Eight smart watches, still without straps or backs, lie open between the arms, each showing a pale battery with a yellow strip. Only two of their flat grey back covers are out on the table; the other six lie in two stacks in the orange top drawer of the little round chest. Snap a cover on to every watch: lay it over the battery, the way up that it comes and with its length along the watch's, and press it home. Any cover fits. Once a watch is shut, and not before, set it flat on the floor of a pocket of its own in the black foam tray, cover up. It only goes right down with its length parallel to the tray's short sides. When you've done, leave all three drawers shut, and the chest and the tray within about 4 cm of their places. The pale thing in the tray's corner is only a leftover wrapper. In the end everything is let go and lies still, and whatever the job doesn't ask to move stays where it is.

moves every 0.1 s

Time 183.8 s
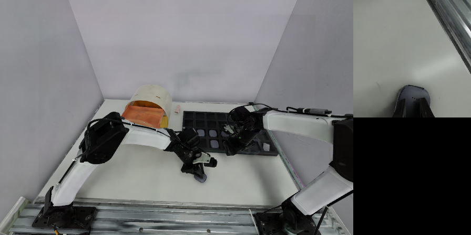C541 R569648366493599512410499456066 L533662343562573472462497408020

L492510504504494507500
L492510504504495507500
L492510504504495507500
L492510504504496507500
L492510504504496507500
L490511504504496507500
L489512505504496507500
L489512506504496507500
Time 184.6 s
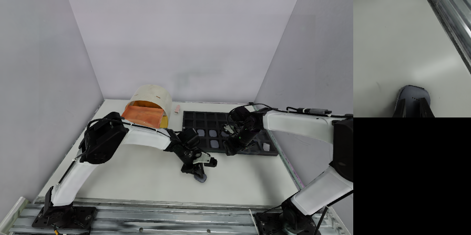C541 R569648366493599512410499456066 L533662343562573472462496407020

L488512505504496508500
L489511504504496508500
L489512503504496508500
L489511504504496508500
L489512504504496508500
L489512504504496508500
L489511504504496508500
L489512504504496508500
L489511503504496508500
L491510503506496507500
L492509502508496505500
L492510503509495505500
L491509505509494505500
L491509505508494506500
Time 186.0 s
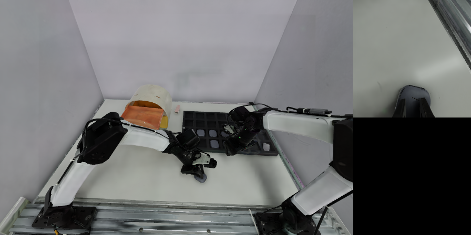C541 R569648366493599512410499456066 L533662343564573475463501407020

L491509505506494506500
L491509505505495507500
L491510505505495507500
L491509505505495507500
L491509505505495507500
L491509505505495507500
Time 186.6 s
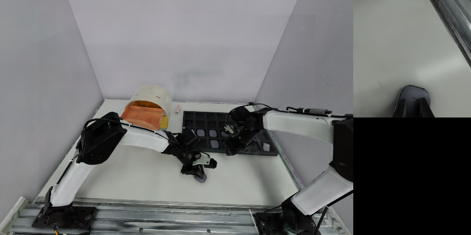C541 R569648366493599512410499456066 L533662343564573477464502407020

L491509505504495507500
L491509505504493507500
L491509505504491507500
L491509505504488507500
L491510505504487507500
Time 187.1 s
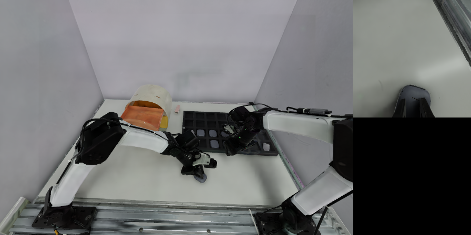C541 R569648366493599512410499456066 L533662343565573480468502405020

L491509505504487507500
L491509505503487507500
L491509505503489507500
L491510505503491507500
L491509505503493507500
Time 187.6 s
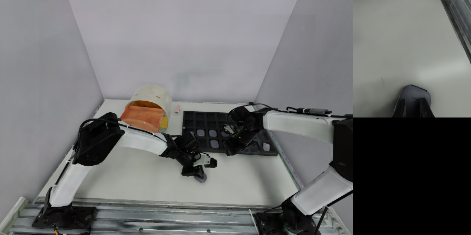C541 R569648366493599512410499456066 L533662343566574485475502403020

L491510504504494507500
L491509504504495506500
L491509504504495506500
L491510504504495506500
L491509504504495506500
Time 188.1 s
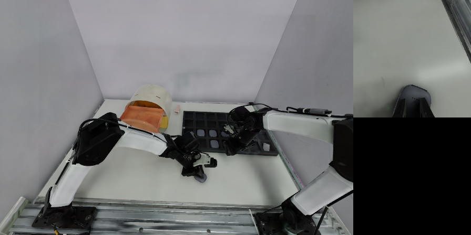C541 R569648366493599512410499456066 L533662343566574485476502403020

L491509504504495507500
L495504502502498503500
L500498500500500500500
L500495500
L500492500
L500488498
L500483498
L500475498499500501500
L501466498498500501500
L490457500498493500500
